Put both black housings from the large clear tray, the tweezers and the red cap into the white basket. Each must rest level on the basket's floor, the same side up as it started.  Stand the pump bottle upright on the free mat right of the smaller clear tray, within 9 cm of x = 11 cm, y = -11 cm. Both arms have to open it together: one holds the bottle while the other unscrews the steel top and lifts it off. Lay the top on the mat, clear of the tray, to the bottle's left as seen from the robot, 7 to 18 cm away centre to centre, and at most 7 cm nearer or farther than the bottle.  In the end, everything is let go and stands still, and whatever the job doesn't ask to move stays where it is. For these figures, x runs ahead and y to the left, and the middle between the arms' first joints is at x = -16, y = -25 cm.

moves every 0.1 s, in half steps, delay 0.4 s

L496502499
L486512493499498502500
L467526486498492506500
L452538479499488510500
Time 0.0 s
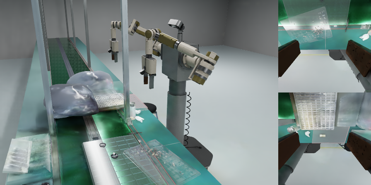C520 R448619777501600500467500594084 L515619602500600499469501595084

L442548471498488512500
L432558463495486513500
L422568457495484515500
L418576450494484517500
L418584445493484519500
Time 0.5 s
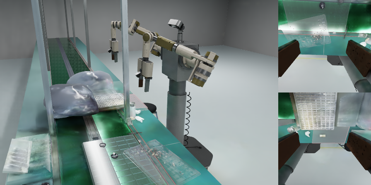C520 R448619777501600500467500594084 L505625599492600497462500593084

L419592441491486520500
L422598438488488521500
L428600440486490521500
L435602443487492519500
L444604448485498518500
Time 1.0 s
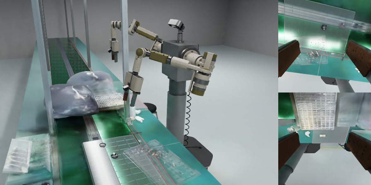C520 R448619777501600500467500594084 L481644586475596490448496586084

L454604456485502518500
L463606466486504516500
L475604476486508514500
L484604490486514514500
L493600502488516511500
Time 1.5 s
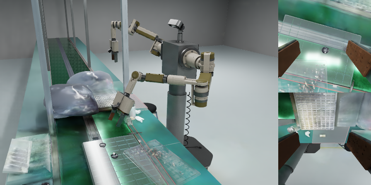C520 R448619777501600500467500594084 L461669571455586476444494583084

L502598511489516507500
L508590520491516507500
L514584526494518506500
L520576528495518502500
L522566529496516501500
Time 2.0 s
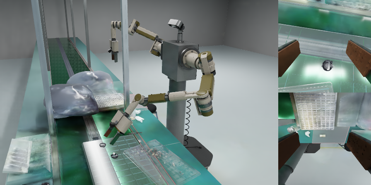C520 R448619777501600500467500594084 L454695568440575472454496589084

L519552524496512501500
L515538518496508501500
L511522510
L508510503
L503504499
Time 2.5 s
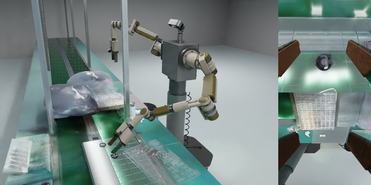C520 R448619777501600500467500594084 L456713575433571478468498595084

hold
hold
L503500497
L503500497
hold
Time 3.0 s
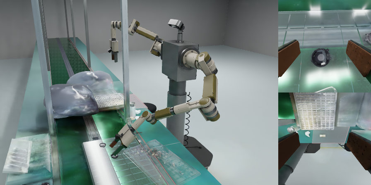C520 R448619777501600500467500594084 L458718578432570480471499596084

L501512496500502500478
L503522492500502500478
L505526493500500500493
L504528495
L503524499
L502520501
L500514500
L501510498
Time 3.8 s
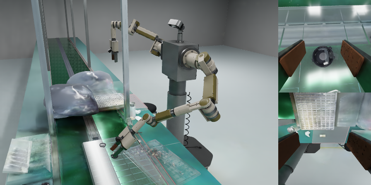C520 R448619777501600500467500594084 L458721577431570480472499596064

L502506501500500500467
L502502501501500498467
L500500500501500498487
L500500500500500500487
L500500500500500500487
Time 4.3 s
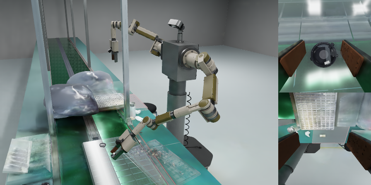C520 R448619777501600500467500594084 L458726577431570480472499596053

L504480501
L509460503498502499490
L518450526495502490490
L526446545494502481490
L523444561497498478490
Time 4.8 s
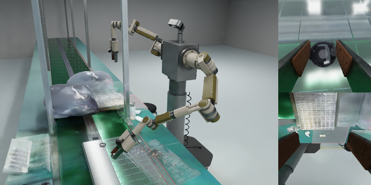C520 R448619777501600500467500594084 L459727577432571481472499596044

L520448564500494477490
L520448569501496479490
L526448564500496481490
L527454556500498483490
L527458548499500485490
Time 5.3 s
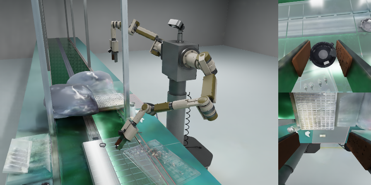C520 R448619777501600500467500594084 L466714586444580477471507595044

L514476526501500492490
L502492507
hold
hold
L500504523503504499490
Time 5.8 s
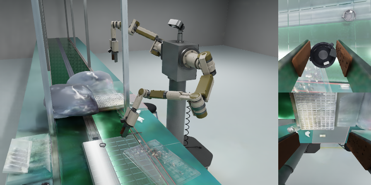C520 R448619777501600500467500594084 L473703600459588475470513594044

L500506589508510496490
L508508668515518493490
L525504740521530488490
L554492784524536485490
L586478802525540483490
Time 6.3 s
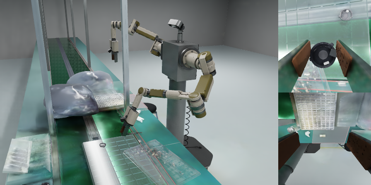C520 R448619777501600500467500594084 L473702605460589477471512595044

L617466797524544481490
L641454771521546482490
L653448733516544485490
L644450679511538487490
L618458627510530491490
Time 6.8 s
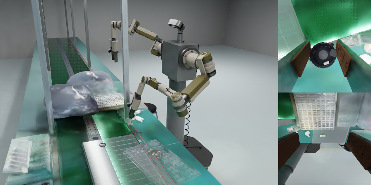C520 R448619777501600500467500594084 L487700673470595507501494600044

L572474572506518494490
L527490526501506498490
L505498504
hold
hold
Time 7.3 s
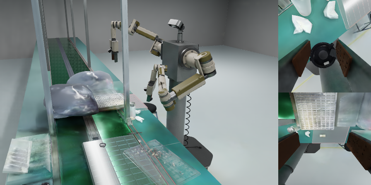C520 R448619777501600500467500594084 L523689722488596526532479592044

hold
L488500509502500501490
L459504532506502506490
L422510559512504515490
L389514579516504521490
L365518586514504526490
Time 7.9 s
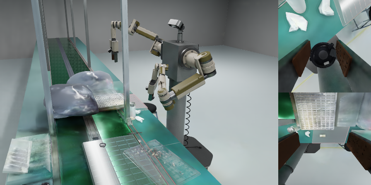C520 R448619777501600500467500594084 L524688724488596526533479592044

L349518584512506532490
L347520577509510535490
L351520566504512537490
L367520552497512537490
L388518541494510534490
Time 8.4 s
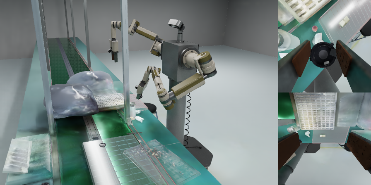C520 R448619777501600500467500594084 L496691743472588538542476588044

L414516533494510530490
L438514520494510523490
L466508511496506511490
L490502503
L499500502
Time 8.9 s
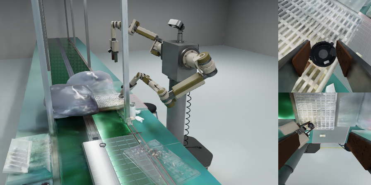C520 R448619777501600500467500594084 L459695758448574543557493582044

hold
hold
hold
hold
L500508500
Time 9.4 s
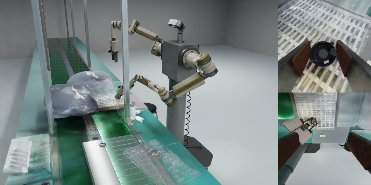C520 R448619777501600500467500594084 L452697760444570543561500579044

L500516500
L500518500
L500518500
L501514498
L501510498
L500506500500500500514
L500502500500500500511
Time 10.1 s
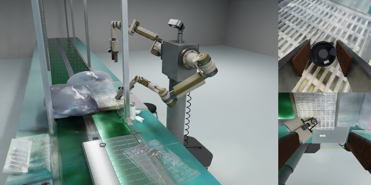C520 R448619777501600500467500594084 L452700760444570543561500579044

hold
hold
hold
hold
L511480500
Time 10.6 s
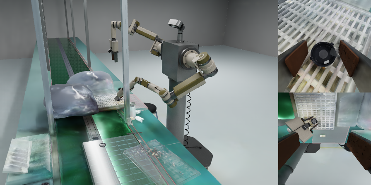C520 R448619777501600500467500594084 L452702760444570543561500579055

L520460499
L541448487500500500511
L559442477501500498511
L565444472
L566446470
L567448467
L567446467503500499500
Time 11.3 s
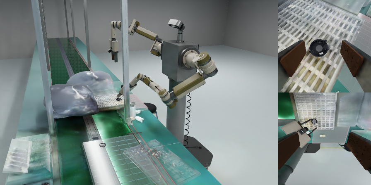C520 R448619777501600500467500594084 L460693759444571544561499579064

L565446468
L565446466
L558452468
L551458471
L526476486
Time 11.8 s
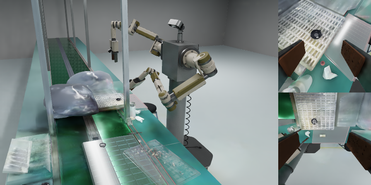C520 R448619777501600500467500594084 L479678750445571544561497579065

L505494498
hold
hold
L504526470496496492500
L519588394485484476500
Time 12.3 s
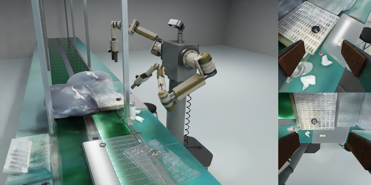C520 R448619777501600500467500594084 L491669744445571545561497579065

L549642316472472458500
L584658282468470448500
L598632301470474453500
L574580369481484470500
L531530449493494489500
L504506489
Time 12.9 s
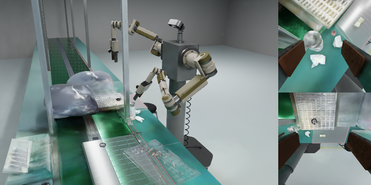C520 R448619777501600500467500594084 L498690716458587526549498587065

hold
hold
hold
L480506491501494503500
L421524465503476510500
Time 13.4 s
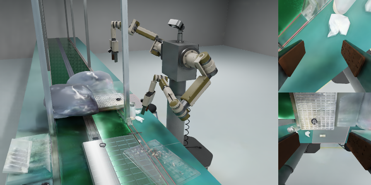C520 R448619777501600500467500594084 L510705693473596511539500592065

L352546420504458518500
L304556364505448527500
L282554308502442535500
L291542264497446537500
L320526243495454537500
L363512252492464533500
L409502291491474524500
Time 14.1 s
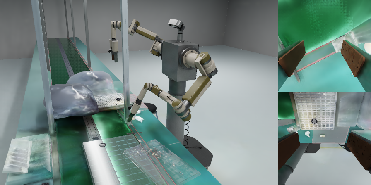C520 R448619777501600500467500594084 L482713678458591507513499599065

L453498371493486513500
L486500450496494505500
L498500493
hold
hold
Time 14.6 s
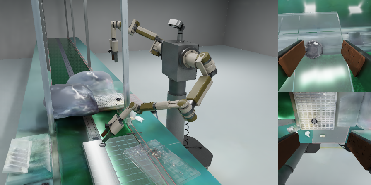C520 R448619777501600500467500594084 L437719613433572481473500596065

hold
L500512500500502500500
L501522498500504500500
L503526497501504498500
L503524499500506500500
L501522498
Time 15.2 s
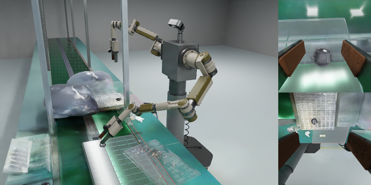C520 R448619777501600500467500594084 L435718610431570480472500596065

L501520496500502500500
L500516500
L500512500
L500506500500500500464
L500500500500500500464
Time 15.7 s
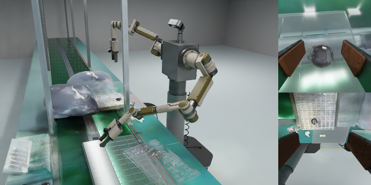C520 R448619777501600500467500594084 L435724610431570483476499597065

L502500501500500500483
L501500498500500500483
L500500500500500500483
L511478504499502497490
L521456505497502497490
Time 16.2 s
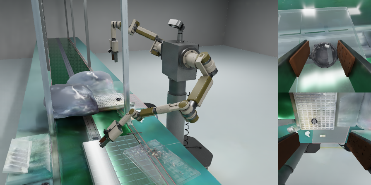C520 R448619777501600500467500594084 L435726610431570483476499597048

L544442520494504492487
L566436534492506487487
L568436548496504486487
L565438555501502485490
L564436559501500485490
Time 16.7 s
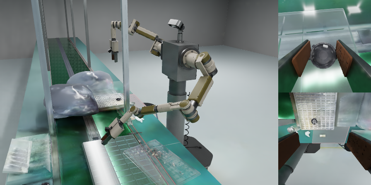C520 R448619777501600500467500594084 L439721612433572483477502597044

L561438560501498485490
L561438560503500486490
L564436559501500485490
L567436551499500485490
L569436550498502487490
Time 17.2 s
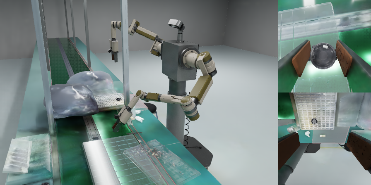C520 R448619777501600500467500594084 L458705624444581482479508598044

L566444541496502488490
L559452532495502490490
L530472517
L504492506
hold
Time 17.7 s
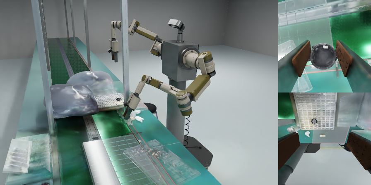C520 R448619777501600500467500594084 L477688638456588481480511597044

hold
L504512542507508498490
L525538655523526495490
L563552782544544490490
L614536859560554487490
L580510711535530491490
